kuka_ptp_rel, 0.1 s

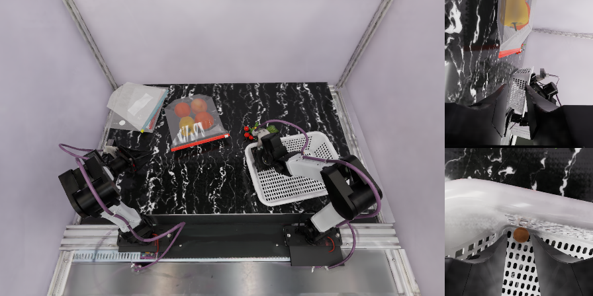R joints 29 90 38 1 1 5, 299 -136 26, 57 29 -77, 43 -90 -2, 35. L joints 37 91 28 16 71 -45, 295 321 103, 75 -61 -24, 19 -14 97, 26. Camera -176 13 948, 51 1 -86, 0 -100 -1

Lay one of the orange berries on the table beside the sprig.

R: PTP_REL {A1 0.13, A2 0.10, A3 0.09, A4 -0.03, A5 0.22, A6 0.33}
R: GRIP(28.3)
